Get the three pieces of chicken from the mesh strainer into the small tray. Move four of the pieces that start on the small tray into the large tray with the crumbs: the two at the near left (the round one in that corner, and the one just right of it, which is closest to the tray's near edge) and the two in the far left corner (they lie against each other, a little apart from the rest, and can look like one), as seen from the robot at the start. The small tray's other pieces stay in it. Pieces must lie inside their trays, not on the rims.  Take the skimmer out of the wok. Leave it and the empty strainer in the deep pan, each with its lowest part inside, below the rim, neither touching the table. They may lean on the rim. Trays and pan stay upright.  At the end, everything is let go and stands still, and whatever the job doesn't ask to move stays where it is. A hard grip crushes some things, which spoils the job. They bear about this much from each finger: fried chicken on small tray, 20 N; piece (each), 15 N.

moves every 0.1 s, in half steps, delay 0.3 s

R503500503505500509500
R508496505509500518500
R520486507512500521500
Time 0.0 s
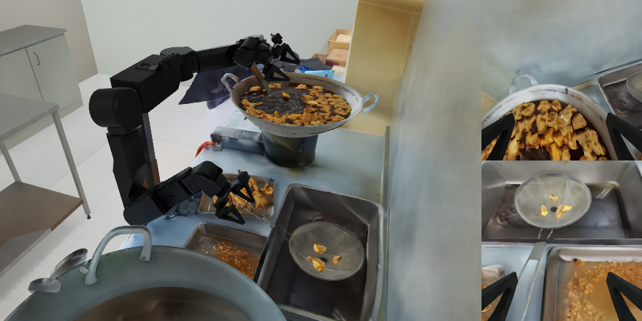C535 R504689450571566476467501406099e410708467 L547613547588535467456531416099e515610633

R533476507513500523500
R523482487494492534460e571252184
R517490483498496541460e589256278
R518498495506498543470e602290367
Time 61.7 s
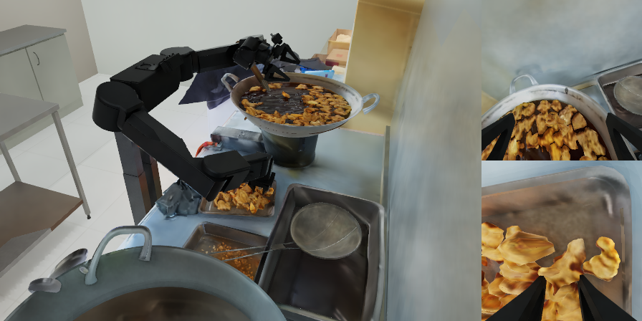C535 R517727520496598520595510471031e478649452 L547613547588535467456531416099e515610633

R506494498
R504496499
R504496499
R504496499
R502496499
R502496499
R502496499
R504498499
R504498499
R502496499
hold
R504496499
R504498499
R504498499
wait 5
R499490496501492497500
R499482492502484495500
R508478482505478490500
R509478479507476489500
R509492473507478491481
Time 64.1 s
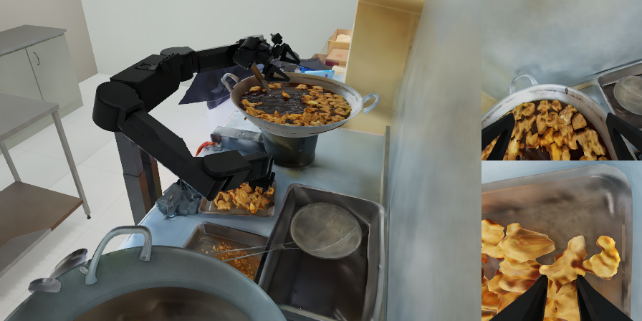C535 R517725520497598521597507479031e478646452 L547613547588535467456531416099e515610633

R510504475507480489481
R506516483502490495490
R504520481
R503522486
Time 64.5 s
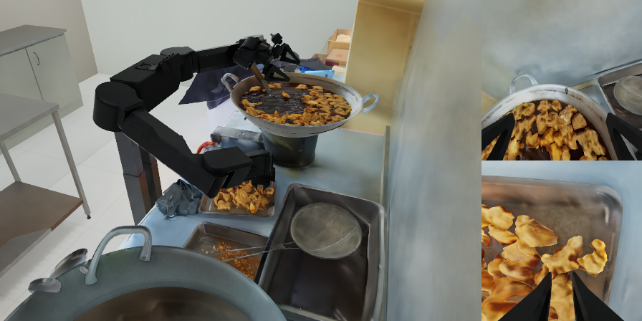C535 R518722519501596527600500497010e478644450 L547613547588535467456531416099e515610633

R499524492
R496522501
R494522513
R492520524
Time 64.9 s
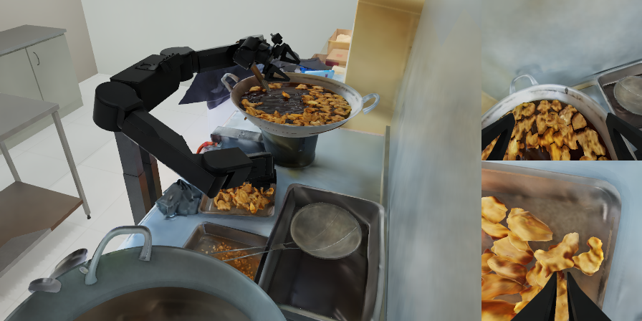C535 R520724517502597526600499497010e479644451 L547613547588535467456531416099e515610633

R493518526e500526517
R490518514e497524508
R490520514504504505500
R483528517503502507500
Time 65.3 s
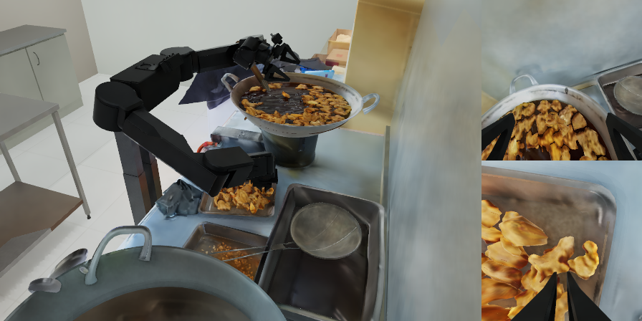C535 R521724520502597525600498498010e479644452 L547613547588535467456531416099e515610633

R483528522502502506500
R481528524502502506500
R478528526503500507500
R477530524505500507500
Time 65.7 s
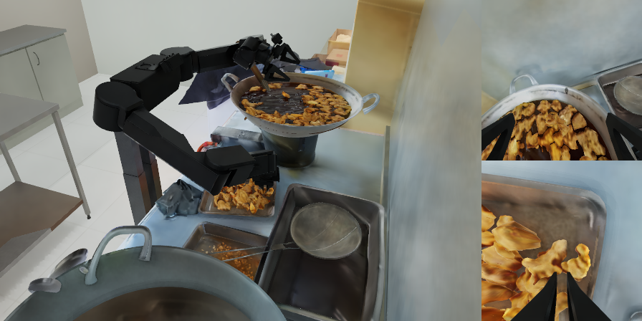C535 R523723521504597525600497497010e480644454 L547613547588535467456531416099e515610633

R477530517503502507500
R476530511504502509500
R478528508503502507500
R478528510503502507500
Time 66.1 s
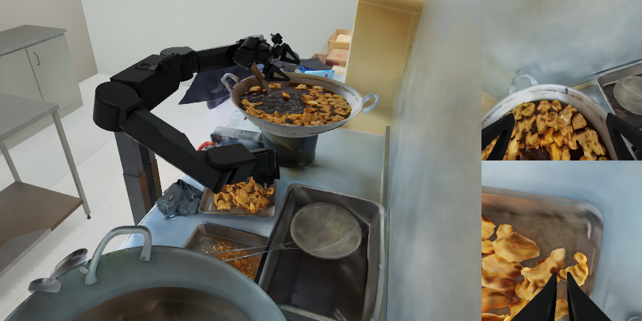C535 R523723523504597524600497497010e481644456 L547613547588535467456531416099e515610633

R475528514505500507500
R480522510504500505500
R491510504
hold
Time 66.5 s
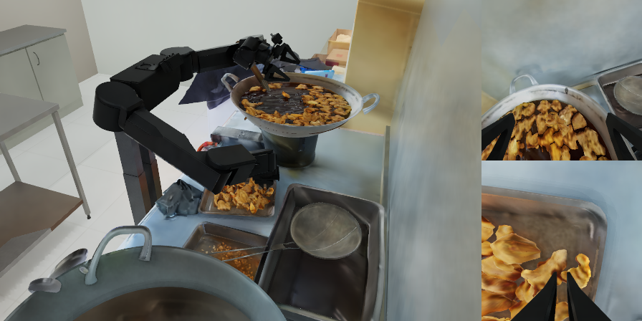C535 R521726524502597525600499497010e481646456 L547613547588535467456531416099e515610633

hold
hold
hold
hold
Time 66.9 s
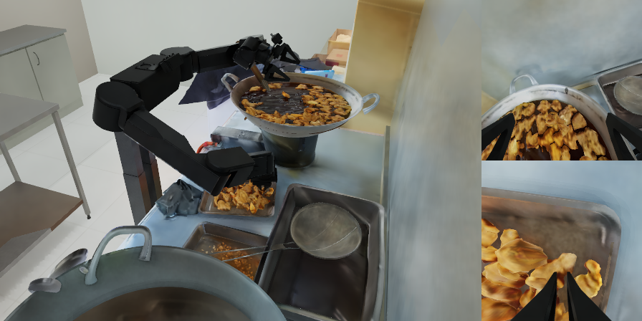C535 R521727524501597526600500497010e480647456 L547613547588535467456531416099e515610633

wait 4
R500490500500508500500
R500478500500516500500
R497470503499522498516
R496468501499528498516
R492474507499532498510
R492480512499532496500
R487486516499532496500
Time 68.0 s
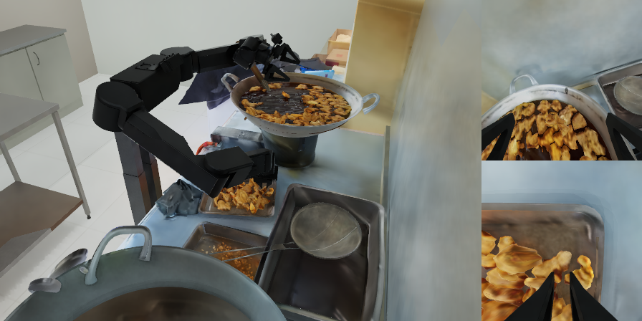C535 R523722524507597524598498479024e479648454 L547613547588535467456531416099e515610633

R489488515497532497500
R490500514497528497500
R495508515499524496500e492534512
R493514515500512500500e494528513
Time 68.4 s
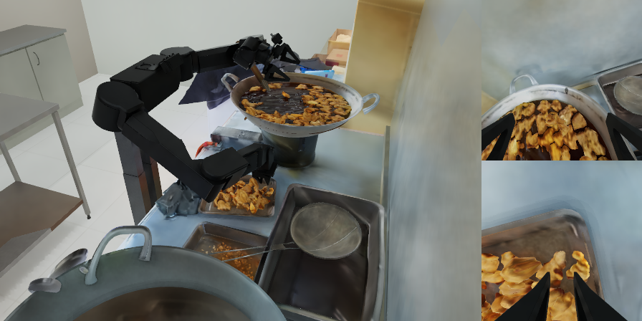C535 R523720526516597517587494451025e476653453 L547613547588535467456531416099e515610633

R493512520
R499508513
R502512506
R500516504498502501500
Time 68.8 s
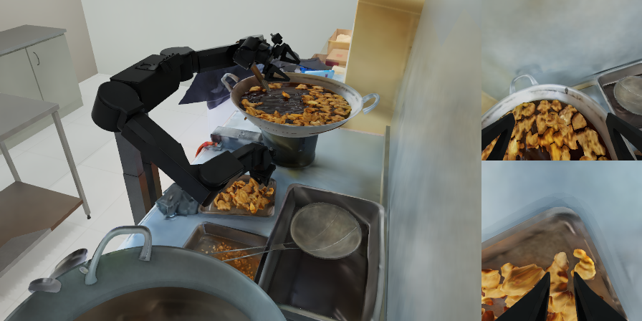C535 R522722527517597515582494443025e475657453 L547613547588535467456531416099e515610633

R501514504
R500508506
R501504504
hold
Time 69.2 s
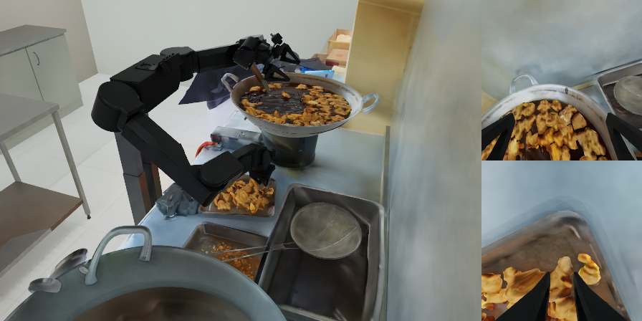C535 R522724528517597515582494443025e475658454 L547613547588535467456531416099e515610633

hold
hold
hold
hold
hold
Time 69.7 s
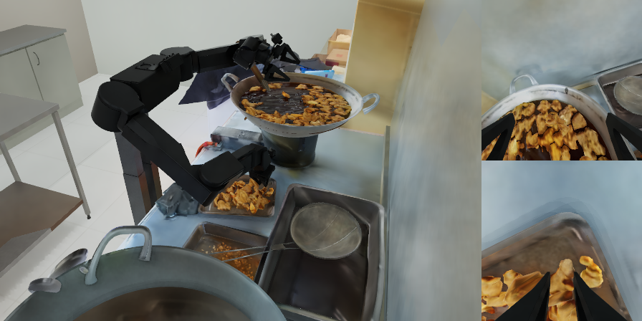C535 R522724528517597515582494443025e475658455 L547613547588535467456531416099e515610633

R506502500500506494500
R511506502502512489500
R501508508504510494500
R492512507
R496510506
R500504504
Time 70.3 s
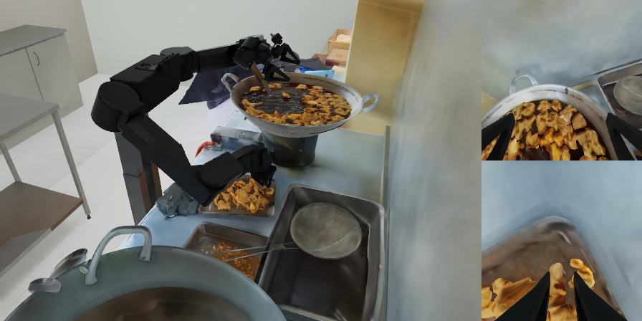C535 R524726527523596513577490437025e475659456 L547613547588535467456531416099e515610633

R496504506
R497502503
R497502503
hold
